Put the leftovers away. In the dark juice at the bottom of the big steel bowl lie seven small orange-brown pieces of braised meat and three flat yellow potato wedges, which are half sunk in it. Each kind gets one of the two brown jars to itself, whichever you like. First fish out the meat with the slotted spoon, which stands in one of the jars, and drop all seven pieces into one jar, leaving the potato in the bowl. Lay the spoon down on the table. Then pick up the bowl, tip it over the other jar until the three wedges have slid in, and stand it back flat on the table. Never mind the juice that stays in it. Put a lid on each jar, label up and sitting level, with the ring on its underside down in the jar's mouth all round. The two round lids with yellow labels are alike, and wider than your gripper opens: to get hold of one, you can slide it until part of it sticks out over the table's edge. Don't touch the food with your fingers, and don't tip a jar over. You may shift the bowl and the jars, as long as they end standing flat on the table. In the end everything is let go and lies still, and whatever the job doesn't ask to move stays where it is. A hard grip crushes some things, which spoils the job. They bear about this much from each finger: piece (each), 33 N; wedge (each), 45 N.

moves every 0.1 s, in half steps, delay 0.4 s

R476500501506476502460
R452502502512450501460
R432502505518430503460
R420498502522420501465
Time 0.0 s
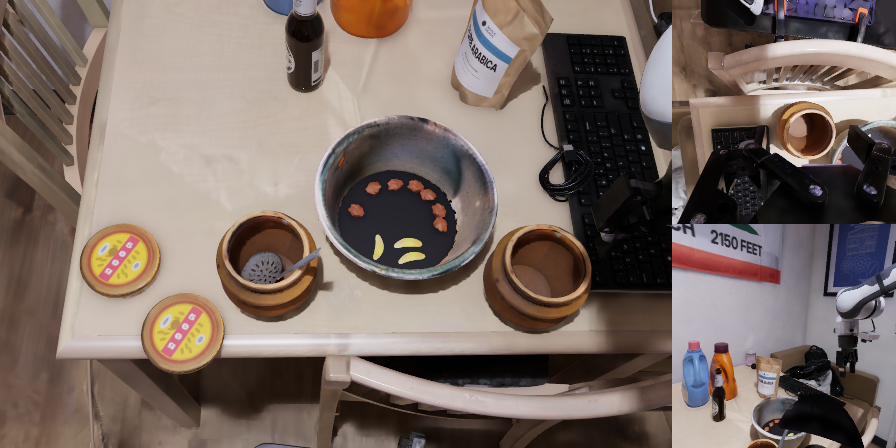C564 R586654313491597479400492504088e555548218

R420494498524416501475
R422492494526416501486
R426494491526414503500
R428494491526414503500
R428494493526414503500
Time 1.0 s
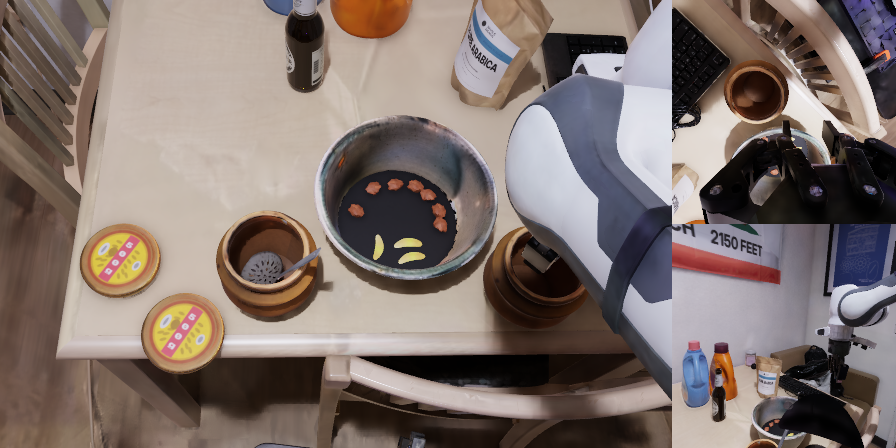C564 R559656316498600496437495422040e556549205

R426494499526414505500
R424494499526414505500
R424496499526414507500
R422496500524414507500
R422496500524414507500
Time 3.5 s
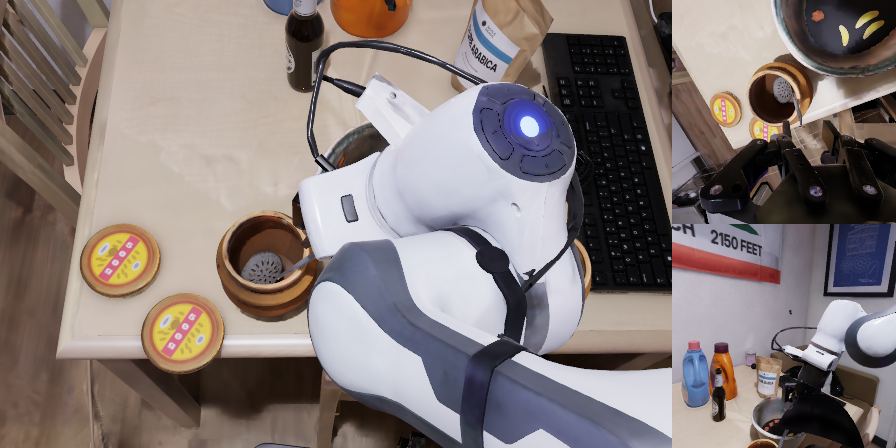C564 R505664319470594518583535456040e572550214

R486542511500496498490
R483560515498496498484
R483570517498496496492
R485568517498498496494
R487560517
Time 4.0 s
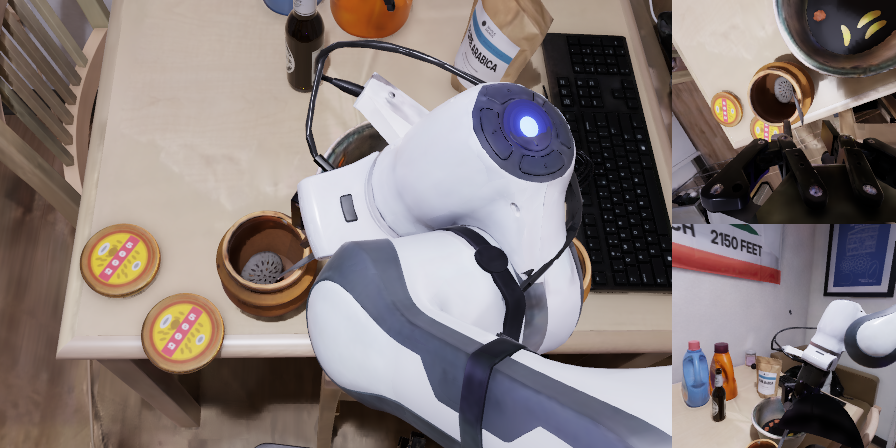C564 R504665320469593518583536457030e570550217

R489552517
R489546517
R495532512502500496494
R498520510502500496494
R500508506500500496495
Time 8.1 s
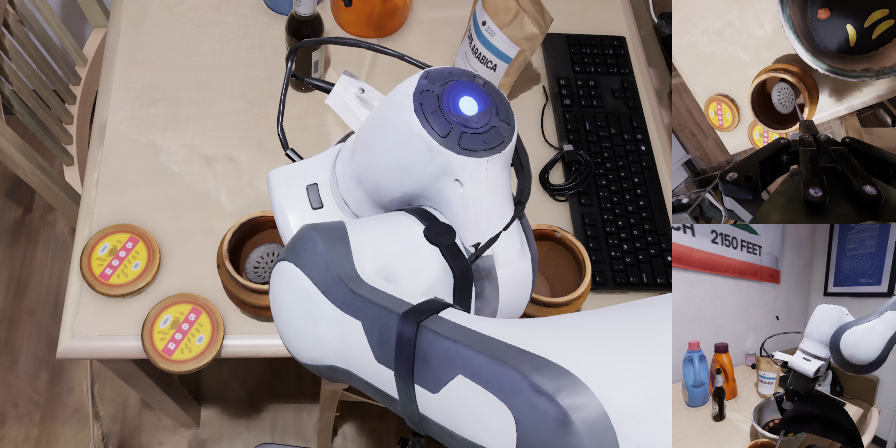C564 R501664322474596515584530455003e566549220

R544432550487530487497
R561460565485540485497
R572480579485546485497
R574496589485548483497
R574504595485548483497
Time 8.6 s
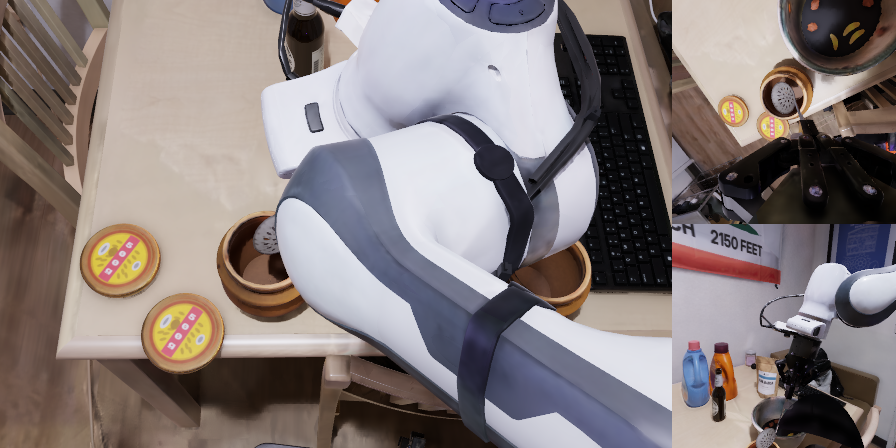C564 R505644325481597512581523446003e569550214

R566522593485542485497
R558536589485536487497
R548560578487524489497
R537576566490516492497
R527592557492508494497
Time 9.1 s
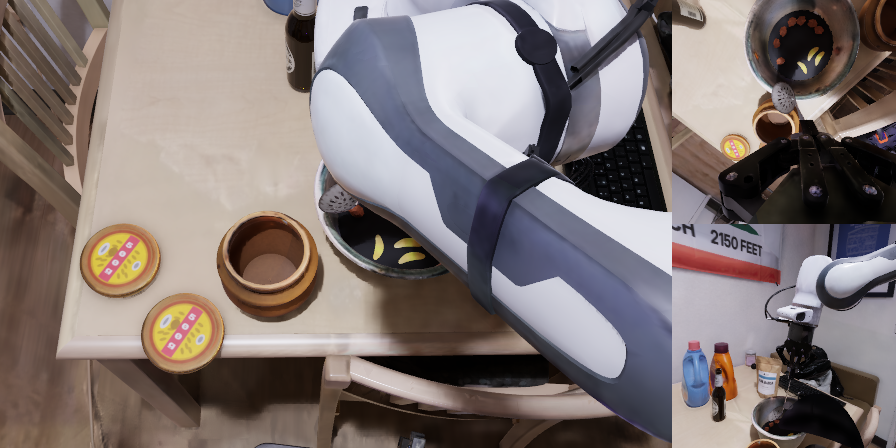C564 R521641337493599508563511423003e562548220

R519600555496504498497
R517604555498500500497
R519606555498498502497
R512574546
R504542538
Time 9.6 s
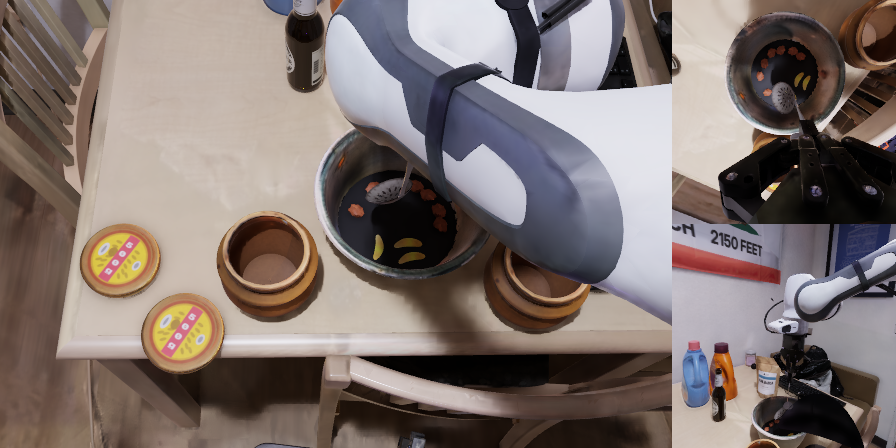C564 R530653344501600501554500416003e554548232

R495514532504496504497
R489496529504496506497
R489492525506496506497
R493496520504496506497
R495502512
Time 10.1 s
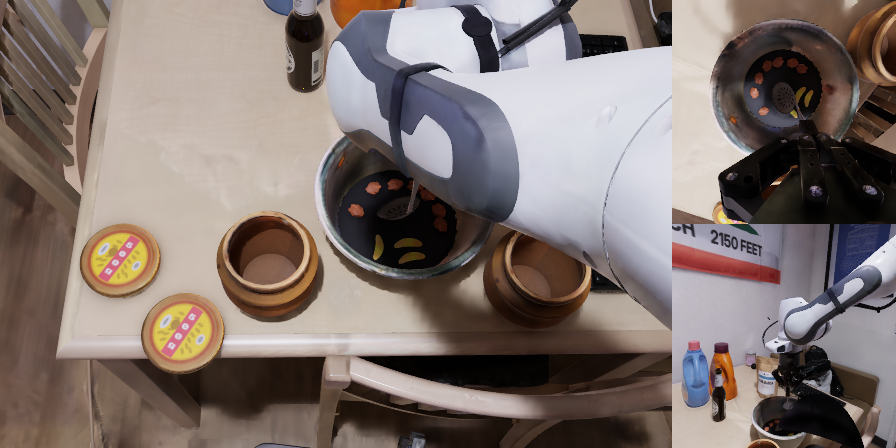C564 R534669348503600497553496415003e547551243

R496506506
R496506502
R498504500
hold
hold
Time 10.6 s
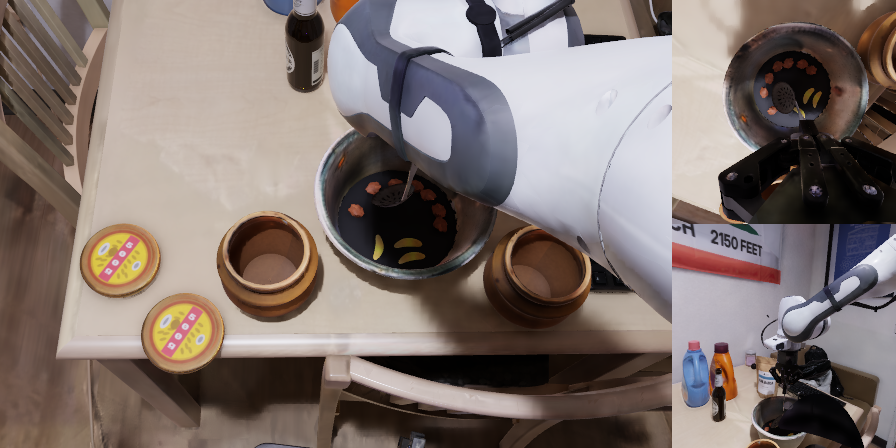C564 R533668352500600500555500416003e546551244

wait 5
R498512498500498496497
R496524500500496494497
R496534502500496494497
R500540502500496494497
R502538500500496494497
R502532498
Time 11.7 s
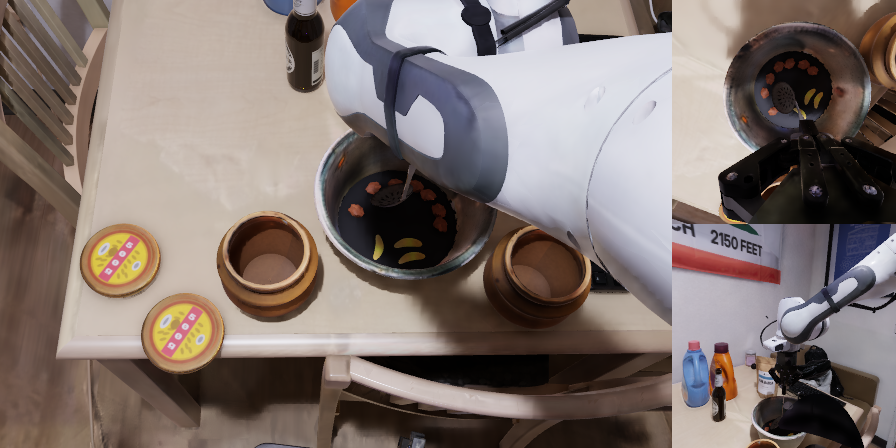C564 R532669352501600500555499416003e545552245

R500524498
R500520496
R498514496
R498510494
R498508494
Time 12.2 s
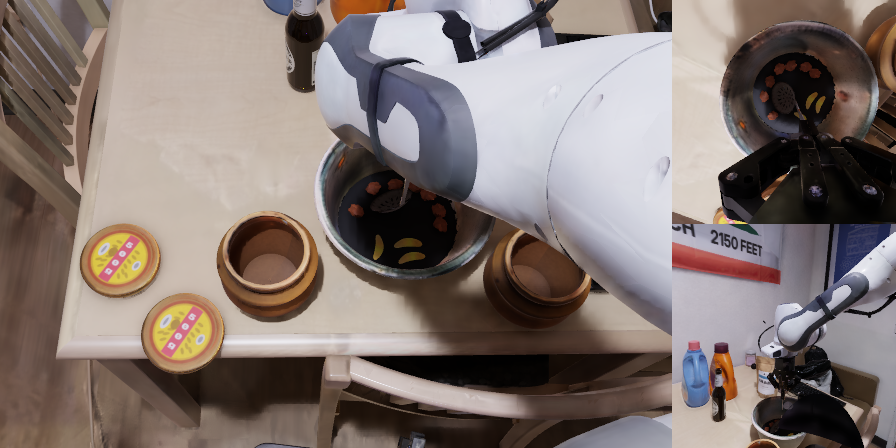C564 R532674353503600499556498417003e543553248

R498508494
R498508494
R498508494
R498506494
R500506494
R502506494
R504506492
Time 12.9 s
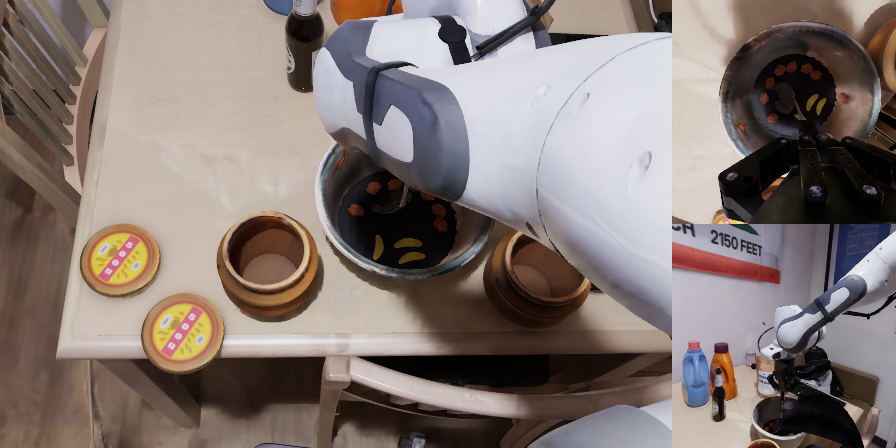C564 R532675353504600500556498417003e543553249

R504506492
R504506492
R504500492
R504494492
R502496494
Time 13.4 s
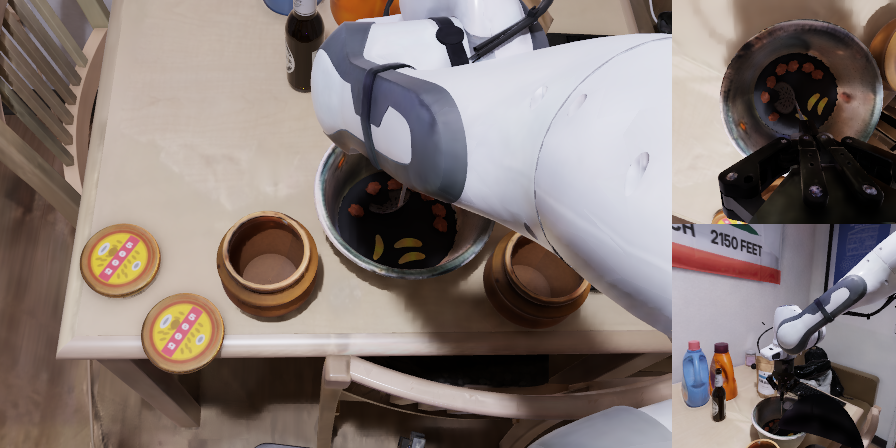C564 R531675353503600500557498418003e543553249

R500498496
R498498502
R494498506
R491500512
R489500517
R491500520
R491500522
R493500524
R493500526
R493500526
R493500524
R493498522
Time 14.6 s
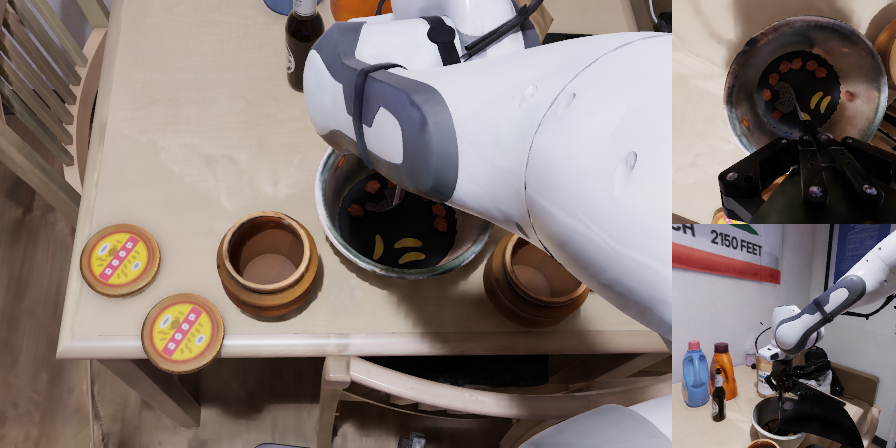C564 R530675354504600500558498418003e542553249

R493498522
R493498520
R493498520
R493498520
R493498520
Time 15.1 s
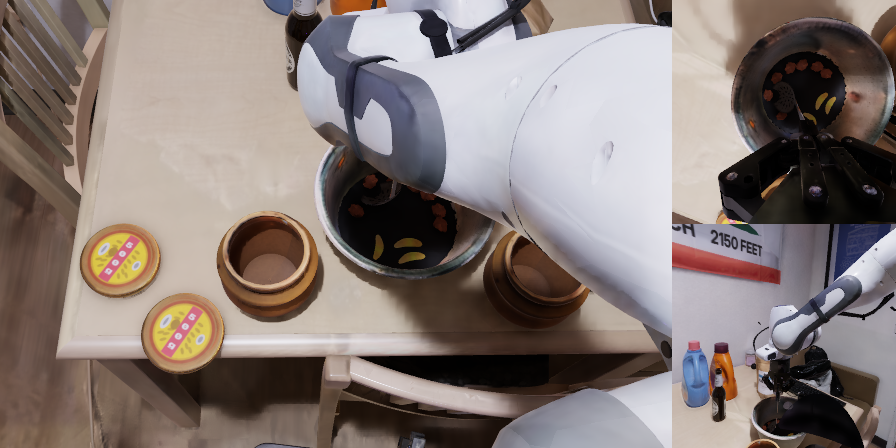C564 R529675356504600501558499418003e541554251

R495496518
R495496516
R497496512
R497496512
R496496510
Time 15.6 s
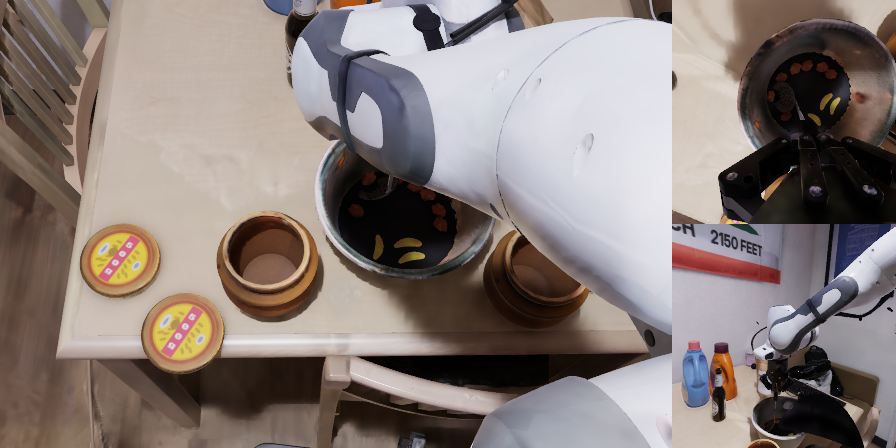C564 R528675358504600501558499418003e540555252

R496496510
R496496508
R498498506
R498498504
hold
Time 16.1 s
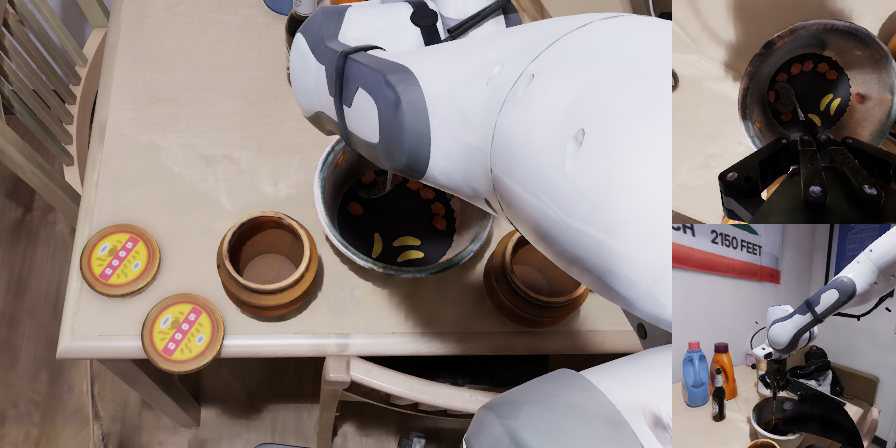C564 R527675359504600501557498418003e539555253

hold
hold
hold
R500498502
R496496506502500502497
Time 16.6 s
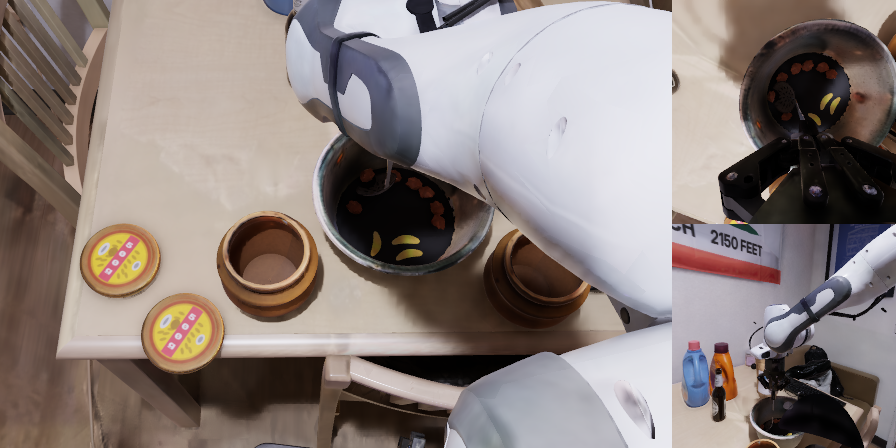C564 R527675360504600499557497418003e539556254

R494494508
R493492512
R493490514
R493488514
R493488512
R495486512
R494486510
R496486508
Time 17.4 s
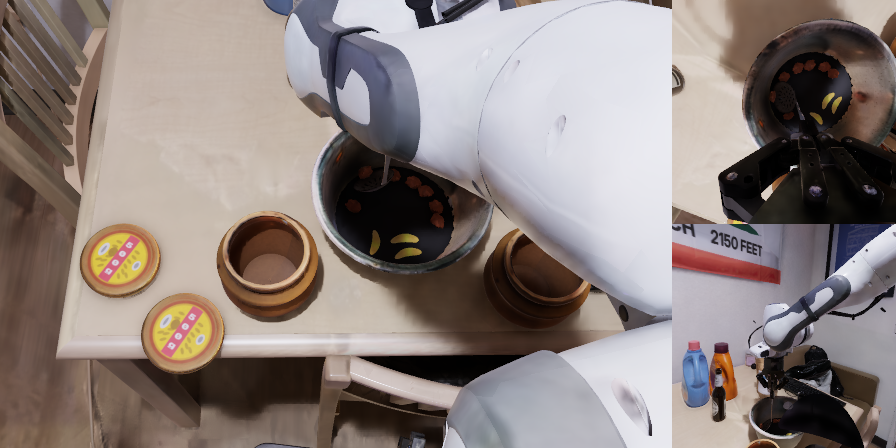C564 R526674362503600500556498417003e538556254

R500486502502500502497
R504486498506502504497
R508486490510502508497
R511484483517502511497
R517484469523500515497
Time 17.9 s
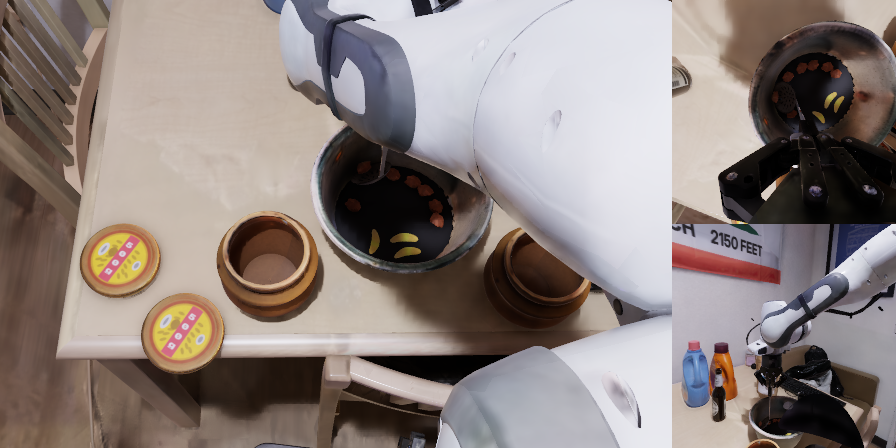C564 R525672363503600500557499418003e538556255

R520484455529498519497
R523484441531498521497
R527484431533498523497
R529486425535498524497
R528486419537498526497
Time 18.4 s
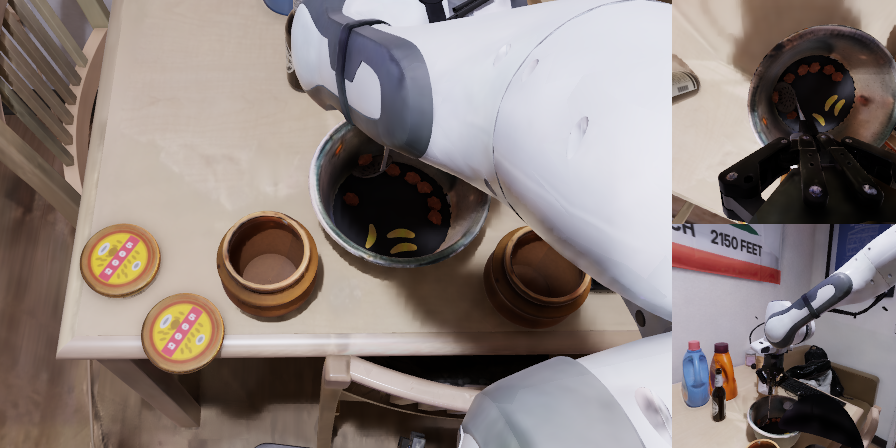C564 R527672364499600508555507417003e541554251

R528482415535500524497
R528476411535502522497
R511462399533522519497
R493450390531540517497
R483432385527544515497
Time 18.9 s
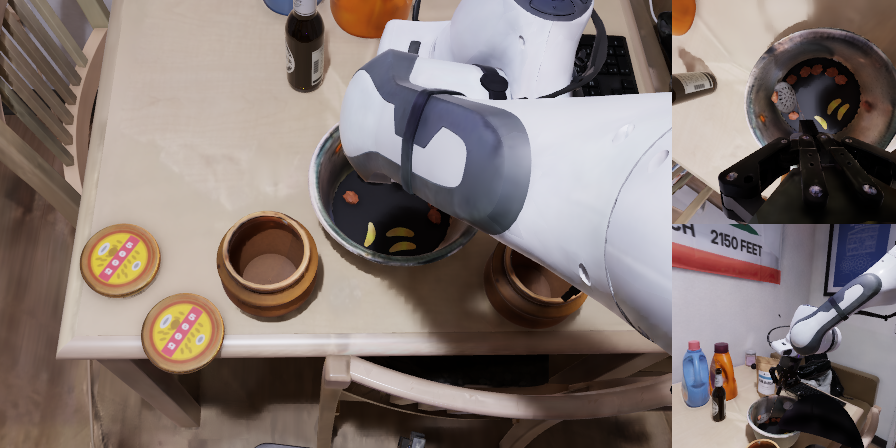C564 R532671357486595527553530421003e550550238

R483420387525540513497
R492432412518528509497
R503452438514516505497
R506474460510508502497
R505490472506504502497
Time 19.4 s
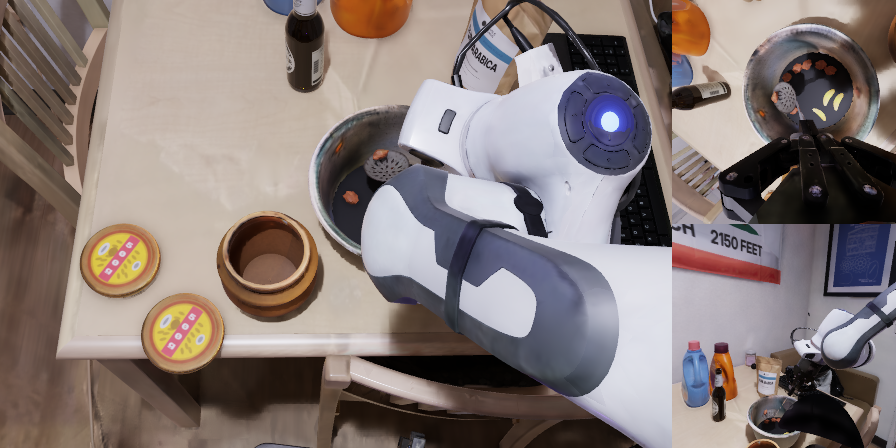C564 R533666345486589543536545418003e556548223

R501498478
R499500482
R499498486
R500496490
R500494494
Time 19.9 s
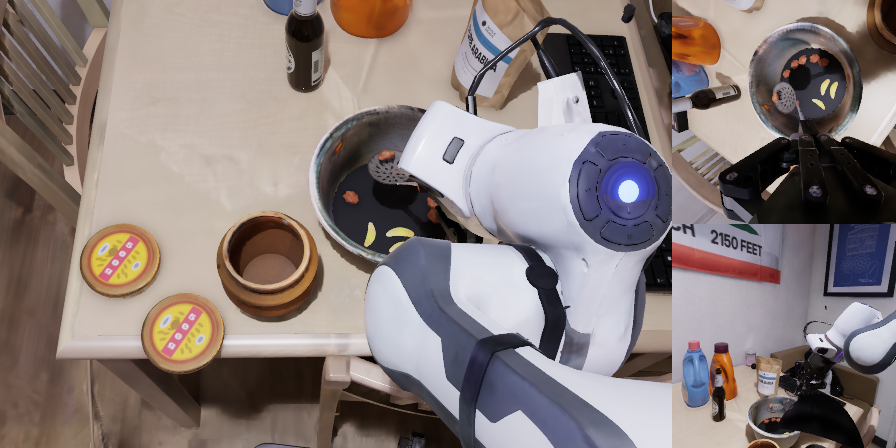C564 R533659338487586549527550418003e557549207

R500496498
hold
hold
hold
R498502502
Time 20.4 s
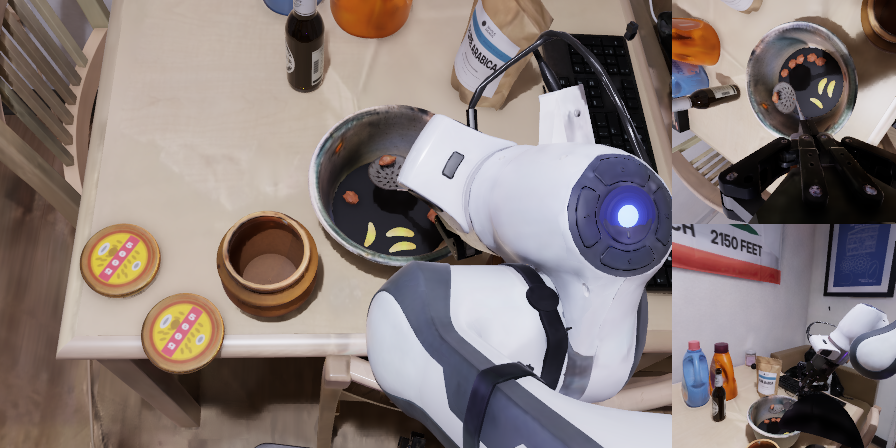C564 R533658335487585550527552419003e558549205

R496502502
R498502502
hold
hold
hold
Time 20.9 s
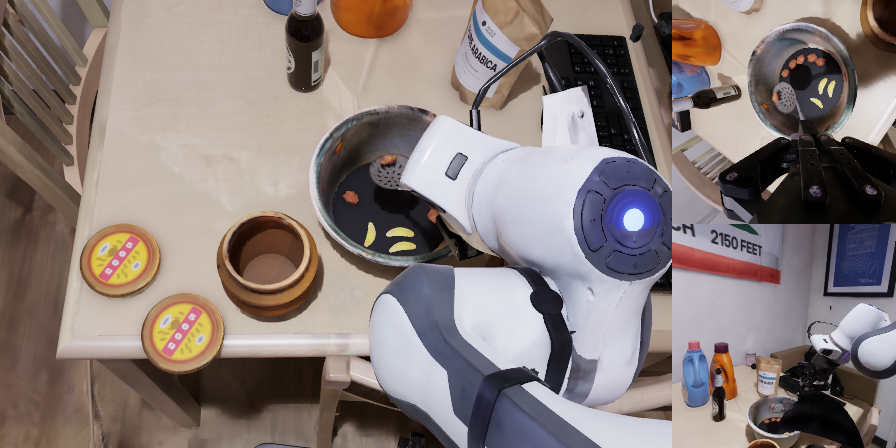C564 R533658335487585551526552419003e558549204

hold
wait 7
R500498504
R500498504
R500498504
hold
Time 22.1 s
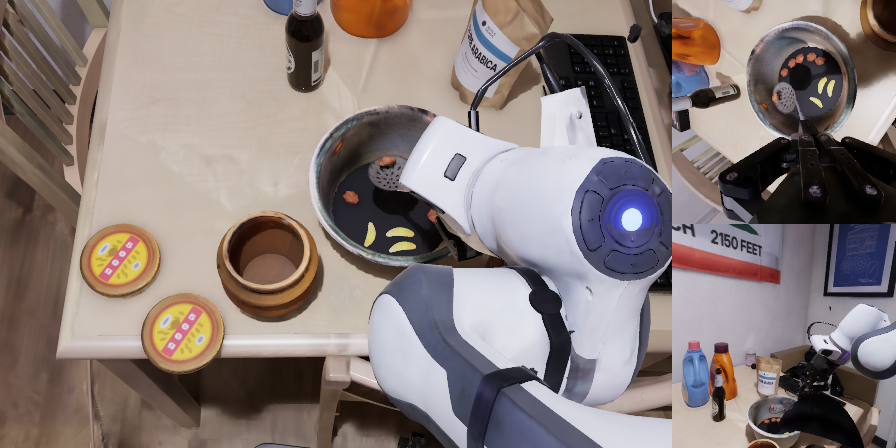C564 R533658335487585550526552419003e558549205

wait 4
R497486478500524500497
R496472456498550500497
R495460438498570498497
R499454424496580498497
R512456421498586496497
R525460427498590494497
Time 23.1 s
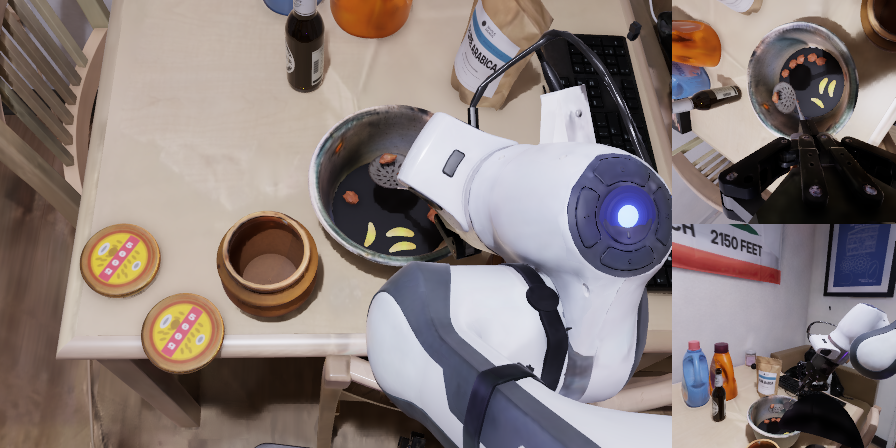C564 R532657336490585551520552417003e554550202

R531468441498592494497
R534476452498592494497
R537482468498594496497
R537486478496594496497
R544490488494594498497
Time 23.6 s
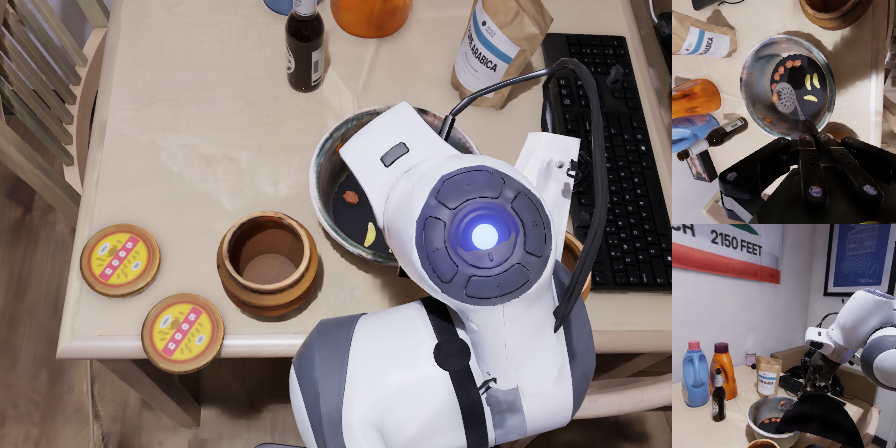C564 R528652326510587548483549414003e540555188

R546490494494592502497
R552494500492592504497
R556498505490592508497
R562500509489590513497
R567502511489586517497
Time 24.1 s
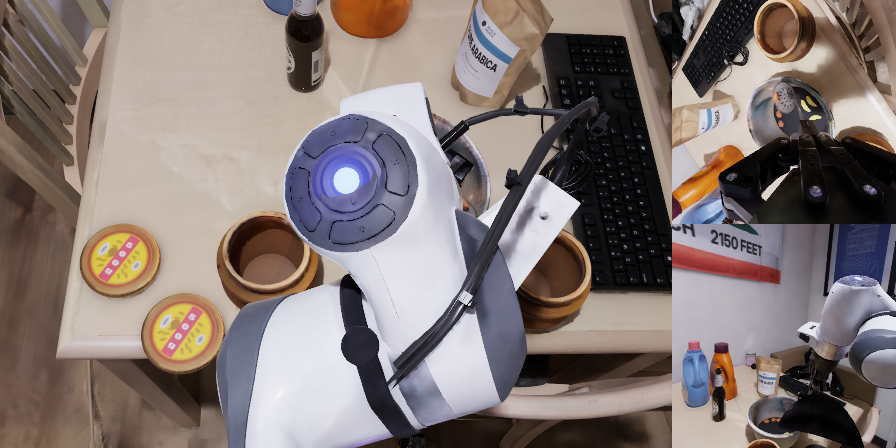C564 R533648322534589532437547437003e525560186

R568500509487574525497
R566496507485562531497
R562494501486544541497
R560490497486530549497
R560490495488518555497
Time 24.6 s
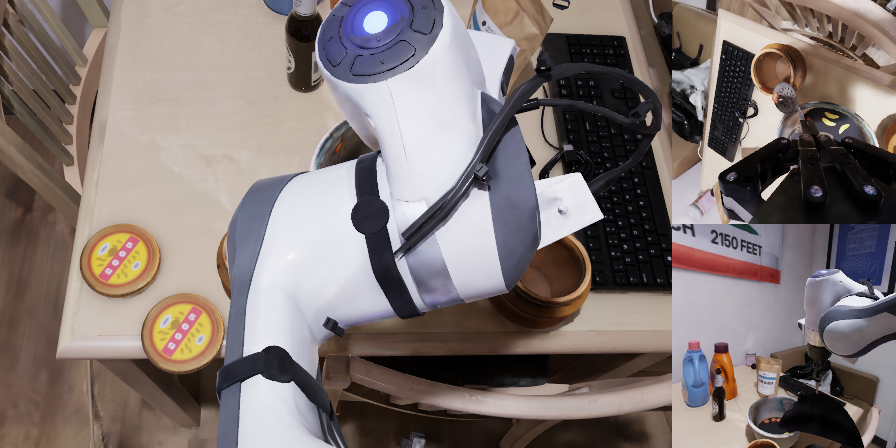C564 R546646324537592511411539475003e520558198

R560490493489508557497
R558492495489504559497
R558494497489502559497
R556498499491500560497
R556500503491500560497
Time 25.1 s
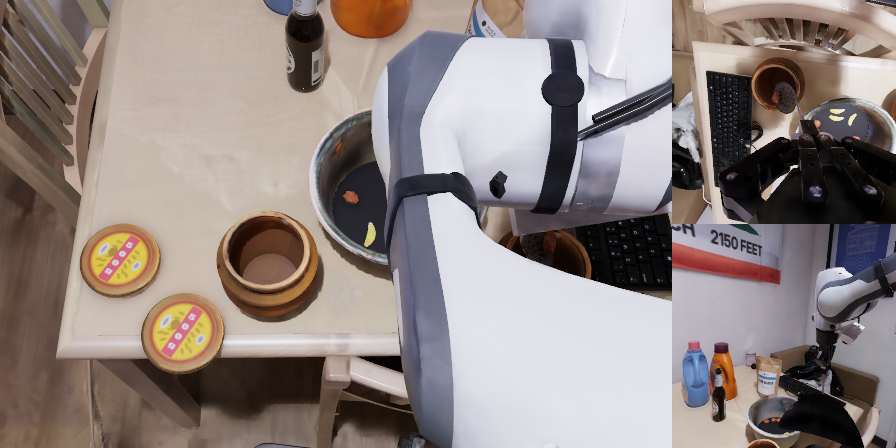C564 R560644325511599501401512491003e528552209

R556504505491498562497
R556504507491498562497
R556508509493498562497
R557512511493498562497
R551514514493498560497
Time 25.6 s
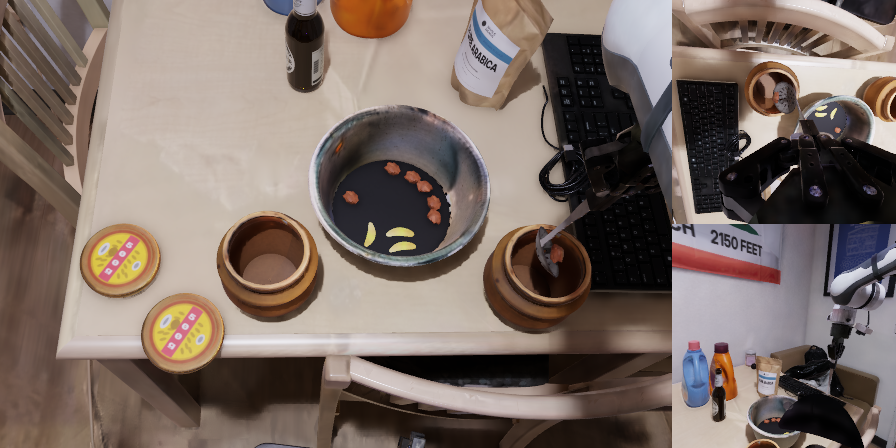C564 R575644325477597498403477492003e542549220

R547516516495498558497
R533510517496498548497
R521502515496496540497
R497478512497496522497
R476454509500496506497
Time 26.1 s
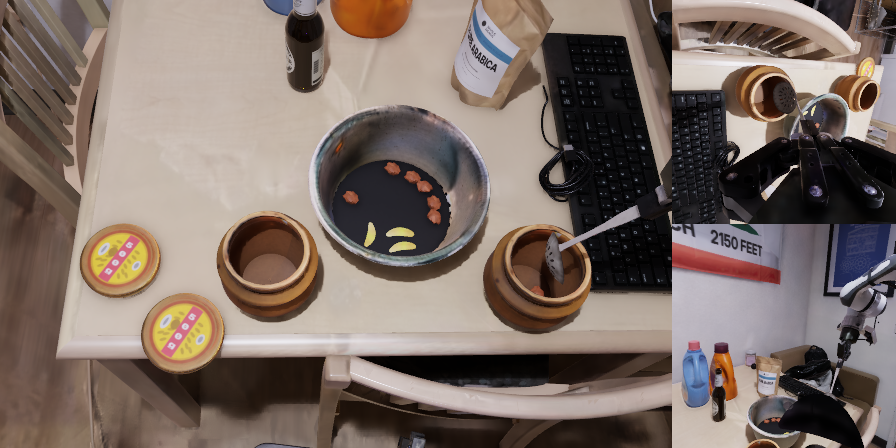C564 R588648325446584495416446494003e559549233

R448432510504492490497
R426418509505486480497
R404420512505470474497
R396430513507458468497
R391452519507444470497
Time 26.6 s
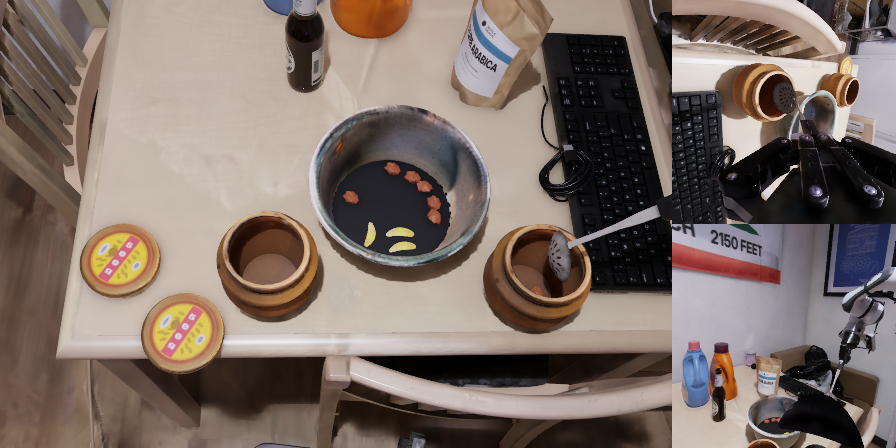C564 R593650327437577494423436493003e568552241

R393470525509434474497
R399484531511426477497
R403492532511422481497
R407494534511420483497
R407494534511418483497
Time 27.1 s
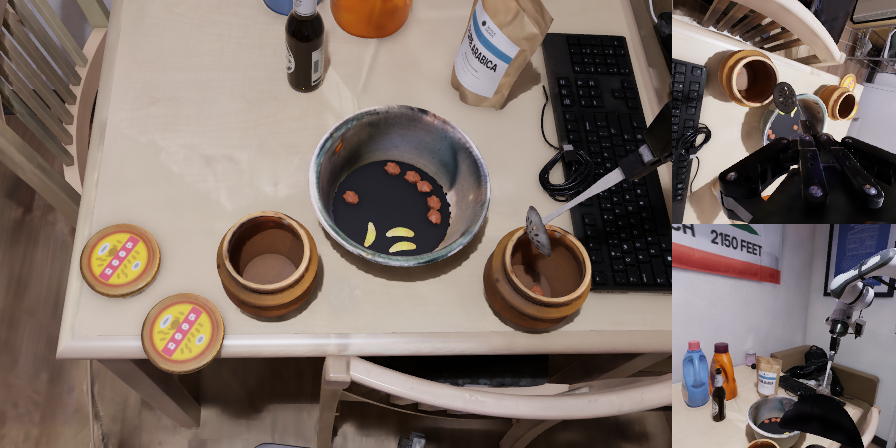C564 R577639332452586486419450470003e559550238

R409496534511416483497
R409498532511416485497
R413502530514414489497
R417504526514412491497
R425510523516408495497
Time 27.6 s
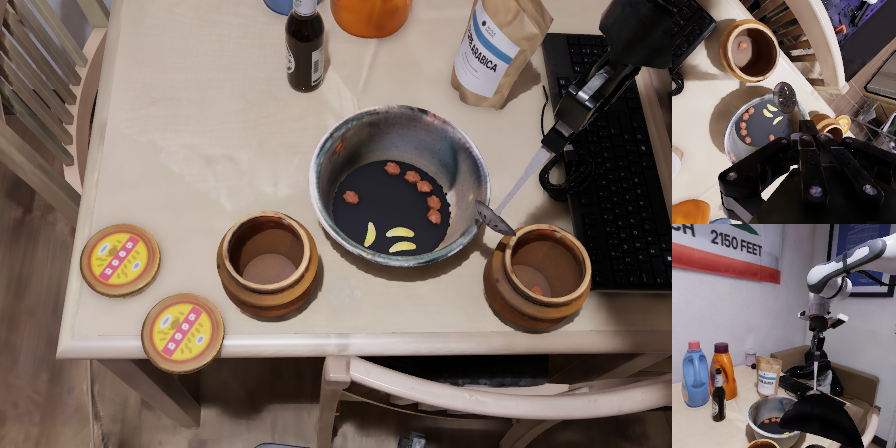C564 R558638339477594473442465426003e555550240

R431514523516406499497
R435518523518404501497
R439522521518404501497
R443526519516404501497
R445530517516404501497
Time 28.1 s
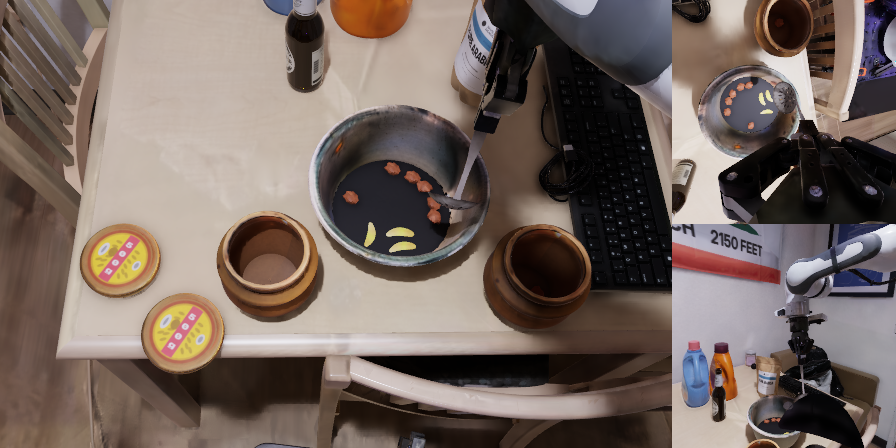C564 R542640345497597476491476403003e551551243

R455538516516406501497
R463548514514410503497
R480564507512416503497
R492576504508420504497
R502590502506426504497
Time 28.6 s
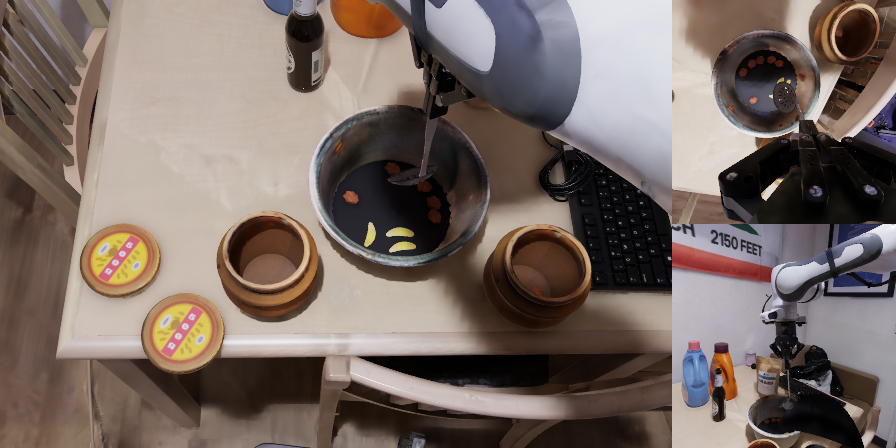C564 R531644352505599489549488414003e549551243

R508598500504428504497
R510604502504430506497
R514604503504432506497
R512574499502452504497
R508542494500472502497
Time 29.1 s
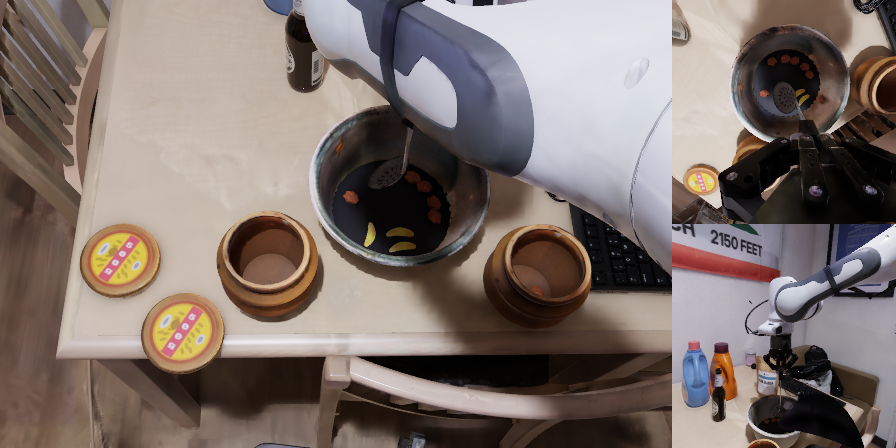C564 R529657355505600499586495449003e549551245

R502514492500488500497
R500498490
R500494490
R499494488
R499494488
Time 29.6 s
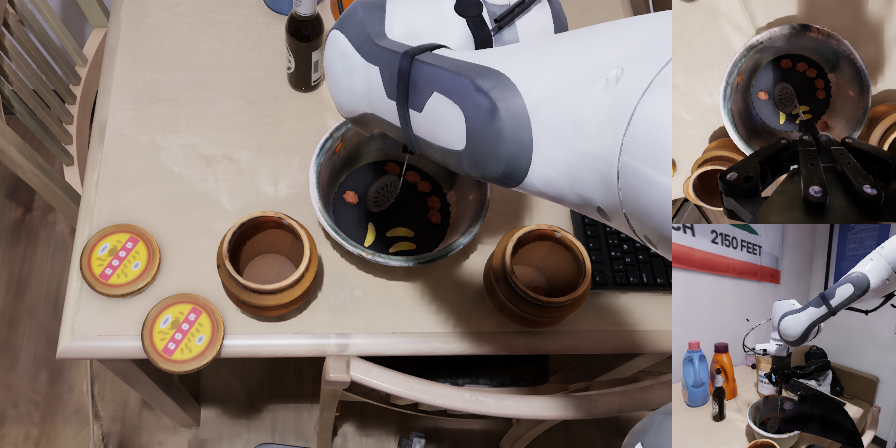C564 R531671357501600501597499475003e552553251

R499494488
R499494488
R502496490
R502498494
R502500496
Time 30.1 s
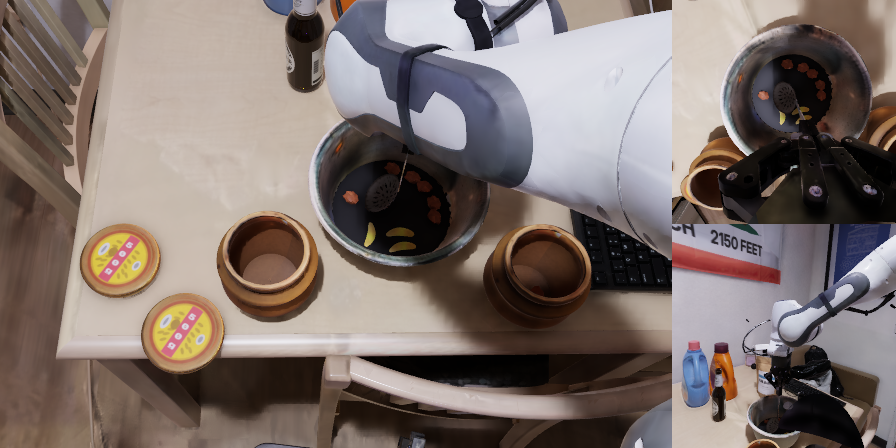C564 R531671357501600501597499476003e552553250

hold
hold
hold
R498500502
R496500502
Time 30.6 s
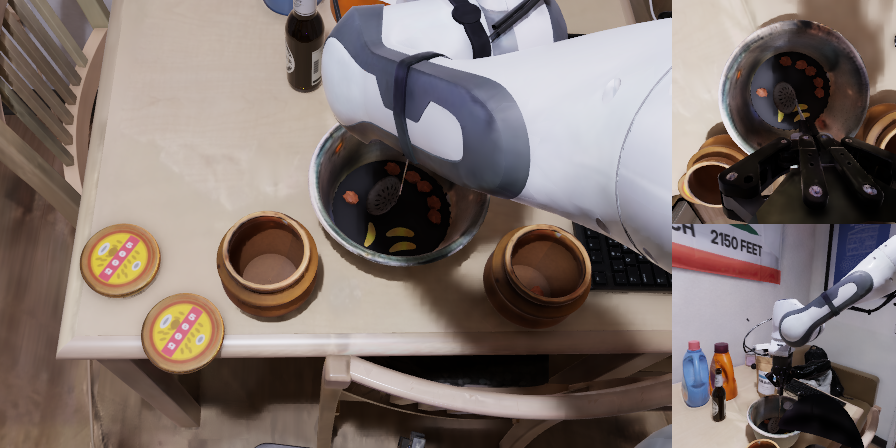C564 R531670355502600502597498476003e551553249

R496500502
R496500502
R498500504
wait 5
R496510502500502502497
R496518504502504502497
R494526502502506502497
R494536500502506502497
R494532498
R494526498
R492518500
R488512503
